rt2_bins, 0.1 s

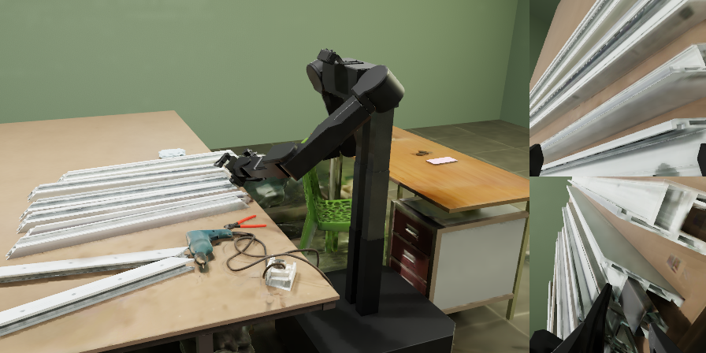R 307 -337 50, 95 4 -31, -28 -32 -90, 40. L 394 -326 83, 45 -83 -34, -65 -3 -76, 99. Camera 947 1683 820, -32 -88 -34, -94 34 0

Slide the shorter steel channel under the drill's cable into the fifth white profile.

0 126 128 127 163 139 122 150 128 128 128 128 128 128 0
